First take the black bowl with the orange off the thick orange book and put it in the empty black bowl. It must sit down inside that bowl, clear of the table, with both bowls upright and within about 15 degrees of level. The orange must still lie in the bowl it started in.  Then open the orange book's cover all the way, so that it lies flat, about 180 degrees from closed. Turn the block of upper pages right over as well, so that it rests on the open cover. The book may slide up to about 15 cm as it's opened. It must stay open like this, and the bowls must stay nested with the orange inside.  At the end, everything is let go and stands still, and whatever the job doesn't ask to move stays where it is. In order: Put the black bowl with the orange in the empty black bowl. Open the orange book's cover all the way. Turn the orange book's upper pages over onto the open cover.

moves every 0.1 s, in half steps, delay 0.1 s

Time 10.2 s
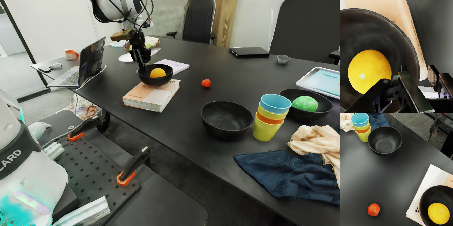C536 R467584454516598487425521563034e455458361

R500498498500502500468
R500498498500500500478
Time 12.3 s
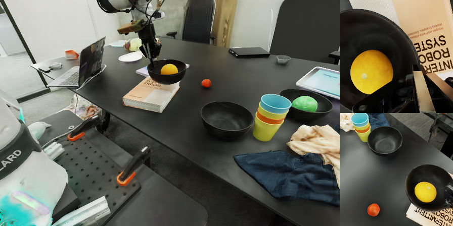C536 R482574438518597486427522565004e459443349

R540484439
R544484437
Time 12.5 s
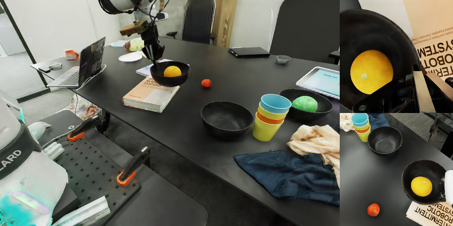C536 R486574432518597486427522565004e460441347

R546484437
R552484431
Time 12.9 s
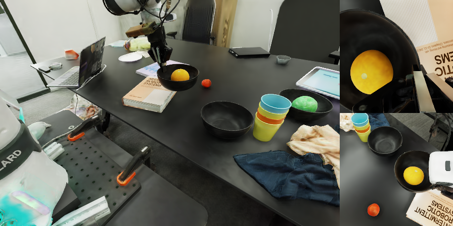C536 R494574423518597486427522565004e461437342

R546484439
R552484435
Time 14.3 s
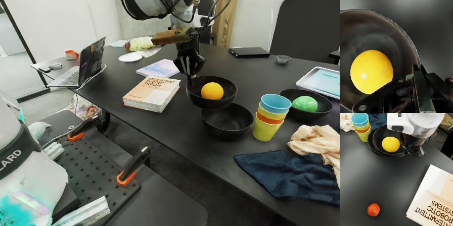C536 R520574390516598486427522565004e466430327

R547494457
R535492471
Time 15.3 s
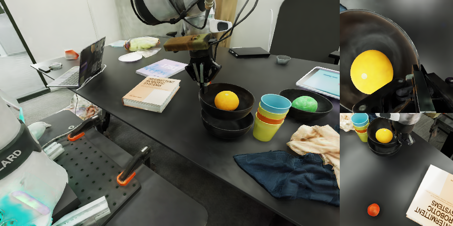C536 R529575379516598486428521566004e468429324

R520490495500494500496
R516490500500492500496
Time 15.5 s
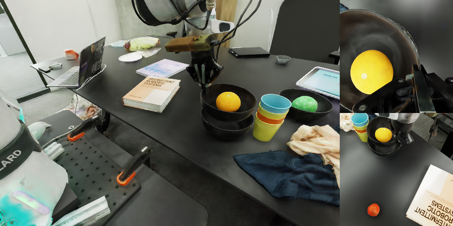C536 R530576377516598486428521566004e468429323

R512490504500492500496
R510490506500494500496
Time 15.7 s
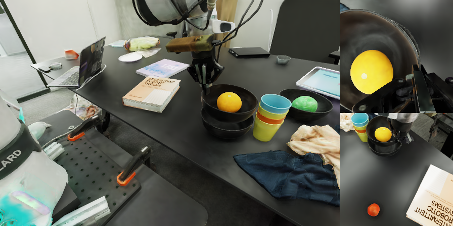C536 R531576377516598486427521566004e469429323

R510490506502494500496
R510490506502494500496
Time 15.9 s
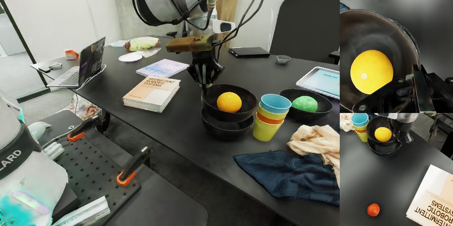C536 R531576377516598486427521565004e469429323

R510490506
R508492504
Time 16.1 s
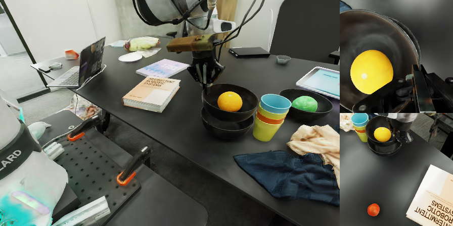C536 R531575377516598486426521564004e469429323

R504494506
R500498506
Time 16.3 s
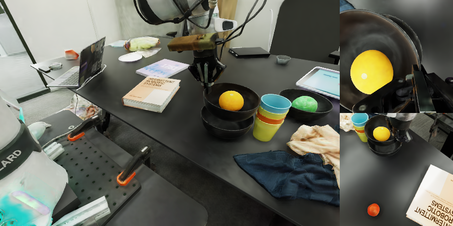C536 R532574377516598487426521564004e469429323

R500500504
hold
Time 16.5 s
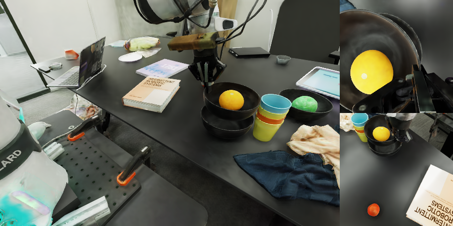C536 R532574377516598487426521564004e468429322

hold
hold
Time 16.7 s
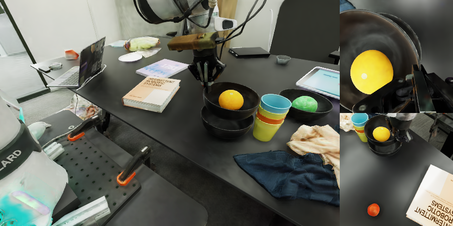C536 R532574377516598487426520564004e469429322

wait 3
R500522502
R498540502
R498546502
R500552504
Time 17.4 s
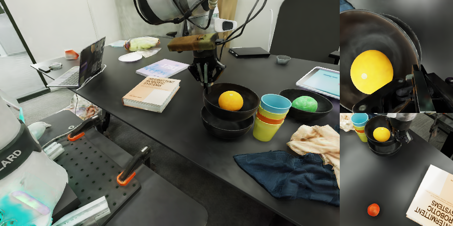C536 R532575377515598487425520563004e469429323

R506550504
R510544504
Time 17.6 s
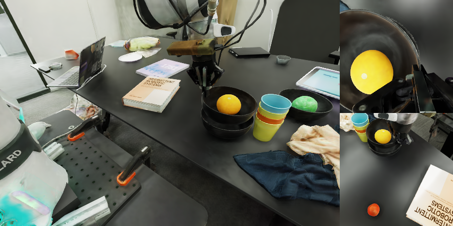C536 R531579377514598487425519563004e471431324

R510540504
R510530504500502494496
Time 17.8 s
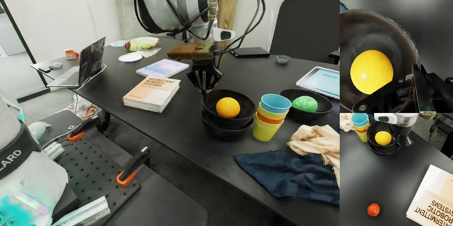C536 R531581377514598487425519563004e472432325

R508528504500502494496
R508526504500502494496
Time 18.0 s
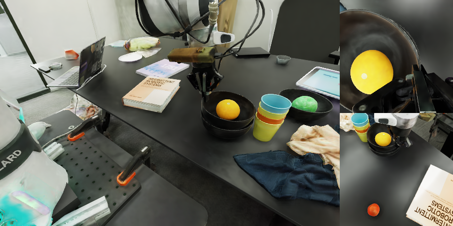C536 R531583377514598487425519563004e473433326

R506528506
R506528506
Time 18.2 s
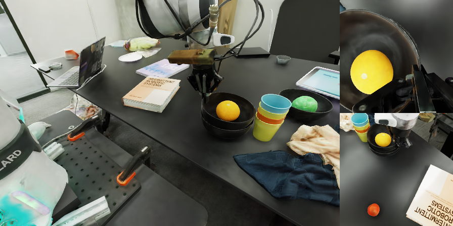C536 R531584377514598487425519563004e474434326

R506524506
R506518506
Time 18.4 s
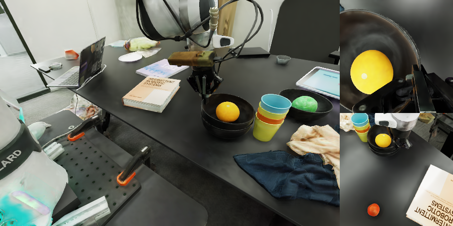C536 R531585377514598487425519563004e474434327

R506514504
R506510504
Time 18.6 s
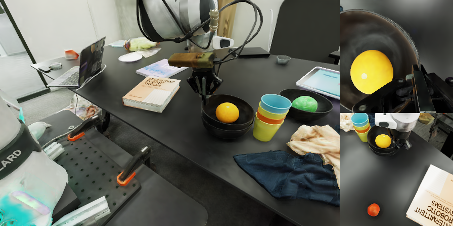C536 R531586377515598487425519563004e474435327

R504510504
R502506502
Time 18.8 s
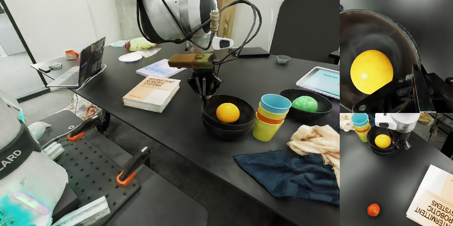C536 R532587377516598487425520563004e474435328

R502504502
hold
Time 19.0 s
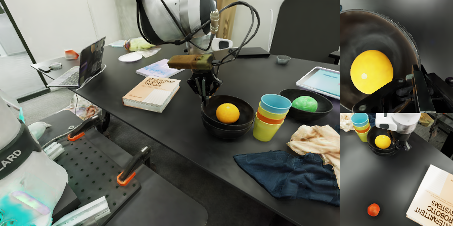C536 R532587378516598487426521564004e474436329

hold
hold
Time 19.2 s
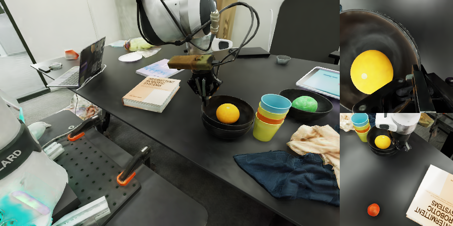C536 R532588378517598487426521564004e474436329

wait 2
R498498498500500500540
R498496498500500500540
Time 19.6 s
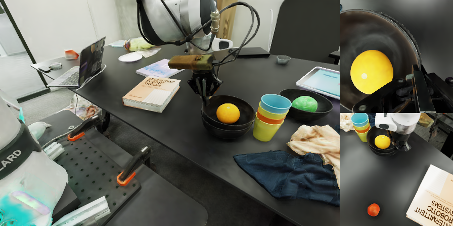C536 R532587378517598487426521564005e474436329

R496480502500500500540
R492462504500500500540
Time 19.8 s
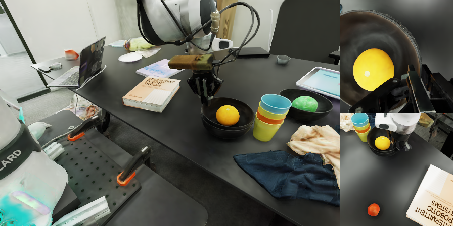C536 R532587378517598487426521564020e474436329

R482428512500498506530
R470396517500498510521
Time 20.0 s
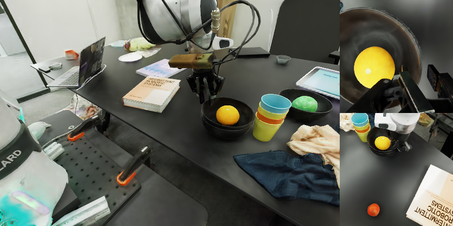C536 R533586379517598488426521564039e474435328

R457408527503492526512
R451430531507486538500
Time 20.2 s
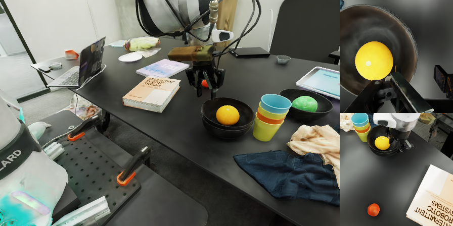C536 R532580381516598489425519564054e472433327

R451466533509482548500
R455494535511480554500
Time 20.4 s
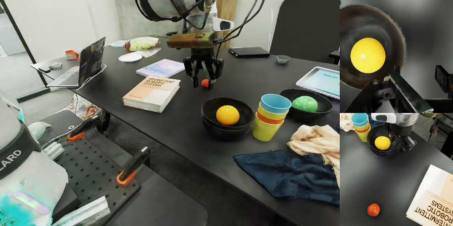C536 R528574385508599491422512562056e470430324

R457508541514478558500
R457516551516478558500
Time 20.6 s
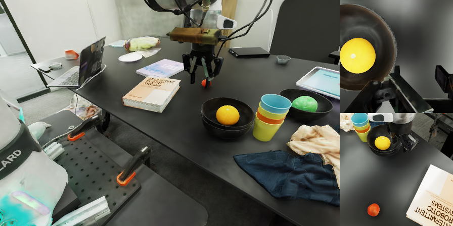C536 R526573386497600493419502559056e472431323

R458520559518478560500
R456518563518478560500
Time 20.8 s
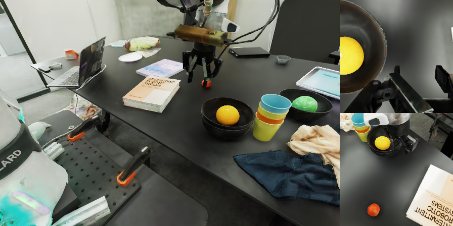C536 R523574389485599495417490555056e475433323

R456516567520480562500
R456514569520480562500
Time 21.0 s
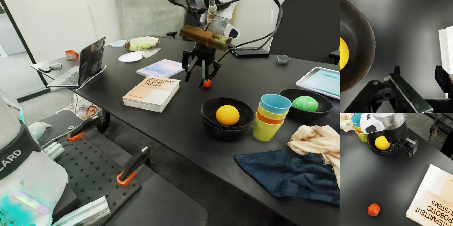C536 R520575392473596497416478550056e480437323

R458512571522480561500
R458510571522480561500
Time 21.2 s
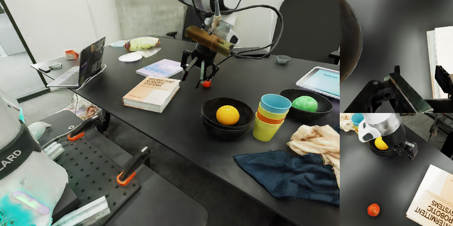C536 R518576396461592498418466545056e485442324

R458506573524480561500
R460504575524482563500
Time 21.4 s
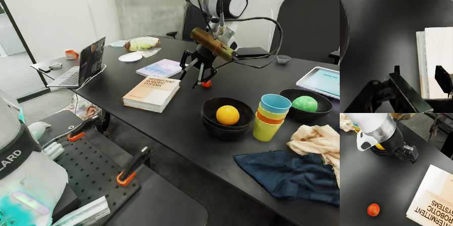C536 R515578399450586498421454540056e490448326

R460502575524482563500
R462502577524482563500
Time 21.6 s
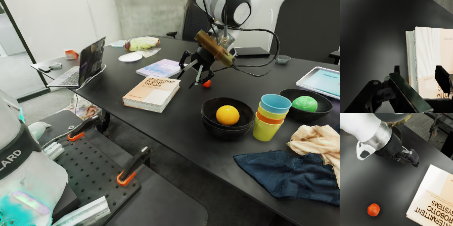C536 R512579403439579498426443535056e494456328

R460522573524486557500
R460542571521488551500
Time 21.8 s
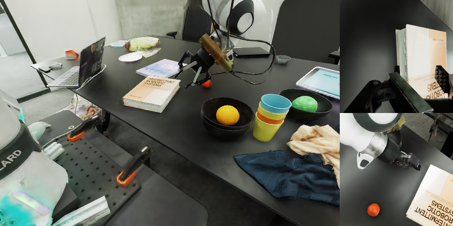C536 R509580406429570497432433530056e498465330

R468540559519492540500
R467542551515494528500
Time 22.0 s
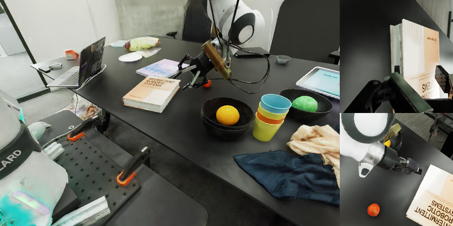C536 R507584409422563497439425526056e501474332

R469534543513498520500
R471522537510498514500
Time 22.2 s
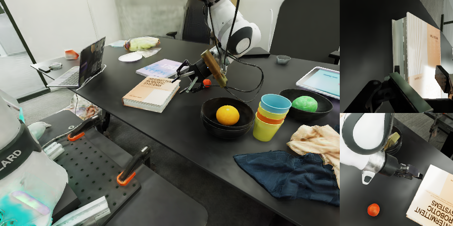C536 R505589412419559497442422524056e501482334

R473512531510498512500
R479502527510500510500
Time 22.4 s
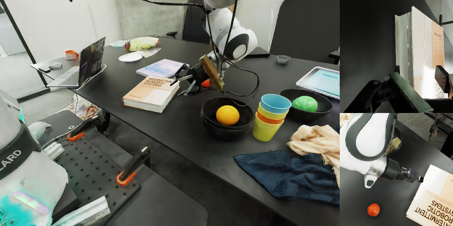C536 R503593413419558497443421524056e501486336

R479496527510500510500
R479494527510500508500
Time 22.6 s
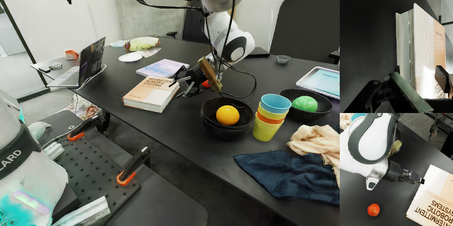C536 R502594413418557497444421524056e501487336

R477492527510500508500
R475494529510502508500
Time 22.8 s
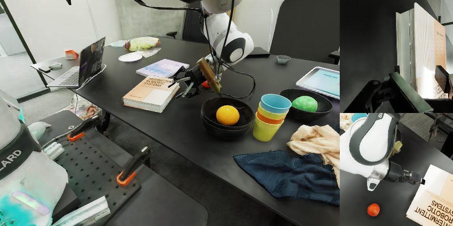C536 R501595414418557497444421524056e501488337

R473494529510502508500
R473496529510502506500
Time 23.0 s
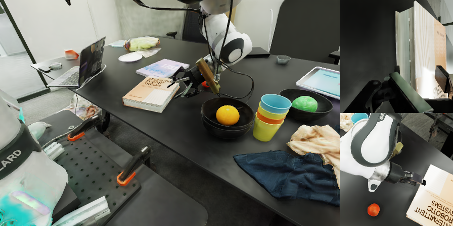C536 R500595414418557496444421523056e501488337

R475494525510502506500
R479490523508502508500
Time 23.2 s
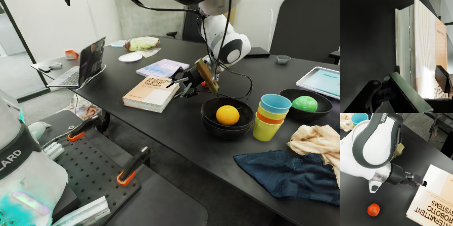C536 R499596415418557497444421523056e500488337

R480488519508502508500
R482486516508502508500
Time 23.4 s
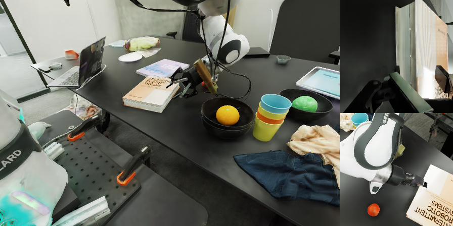C536 R498597415418557496444421523056e500489338

R484484516508502508500
R484484516508502508500
